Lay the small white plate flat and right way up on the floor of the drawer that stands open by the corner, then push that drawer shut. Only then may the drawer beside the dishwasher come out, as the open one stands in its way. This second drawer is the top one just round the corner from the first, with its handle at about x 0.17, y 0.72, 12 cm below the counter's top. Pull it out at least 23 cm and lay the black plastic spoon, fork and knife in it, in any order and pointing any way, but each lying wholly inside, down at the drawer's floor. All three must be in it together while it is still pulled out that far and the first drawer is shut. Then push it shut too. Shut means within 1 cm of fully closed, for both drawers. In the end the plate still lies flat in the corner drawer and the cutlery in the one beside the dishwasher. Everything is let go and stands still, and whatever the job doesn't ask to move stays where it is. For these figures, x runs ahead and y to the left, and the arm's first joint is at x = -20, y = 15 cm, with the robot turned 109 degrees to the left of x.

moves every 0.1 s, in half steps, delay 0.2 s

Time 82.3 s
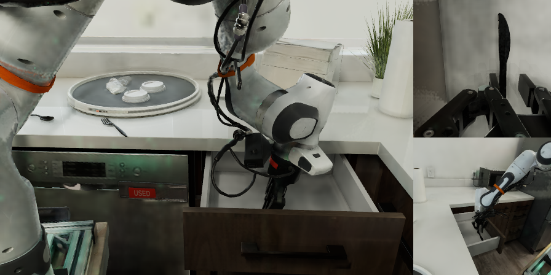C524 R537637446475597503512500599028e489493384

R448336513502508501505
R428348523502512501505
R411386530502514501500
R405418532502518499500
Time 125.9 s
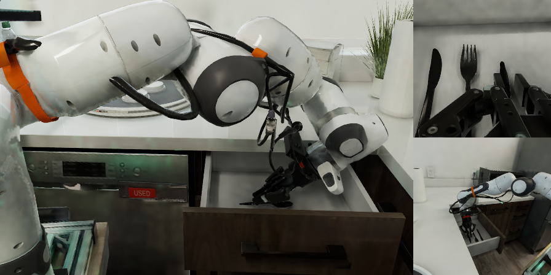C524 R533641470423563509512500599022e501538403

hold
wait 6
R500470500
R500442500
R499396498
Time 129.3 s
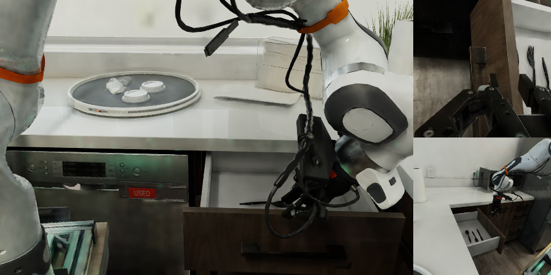C524 R540610412452578540511461591028e480482369

R519526444519500480500
R520540442519500480500
R519534457516498485500
R521550473513498488500
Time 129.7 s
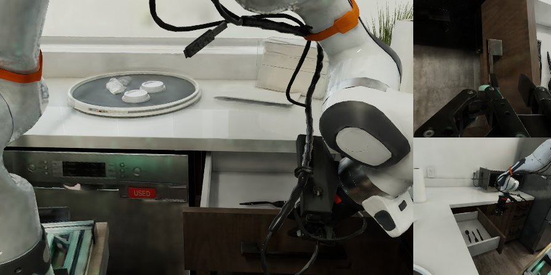C524 R541614400460579547508452587028e479481364

R524570489511498488500
R524590497510498491500
R523576501508496493500
R523582506509496495500
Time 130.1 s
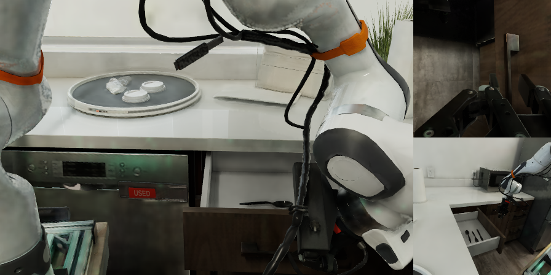C524 R541620395463579550507449586028e481482362

R528584509507498494500
R532592511507498494500
R535576513507498496500
R536572537507498496500
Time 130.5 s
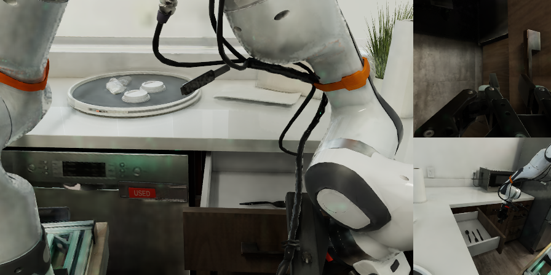C524 R540633394464579550506448585028e487489361

R538568560507498496500
R539554562507496494500
R536538581505496494500
R538524593505498494500
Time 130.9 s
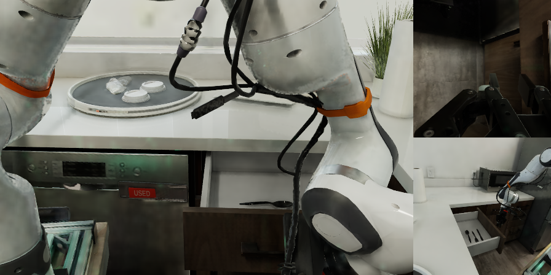C524 R540642398464578551507448585028e492494361

R537512585505498496500
R535508592
R534508596
R534508609
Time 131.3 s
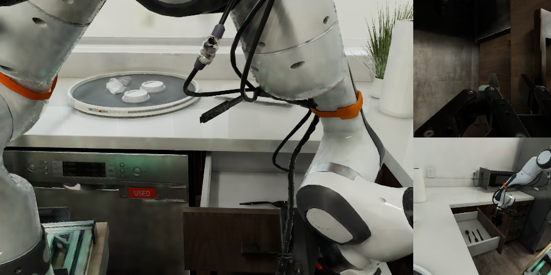C524 R541644407464578551505447585028e494497364

R534506601
R533504611
R533504620506502498500
R535504625506502498500
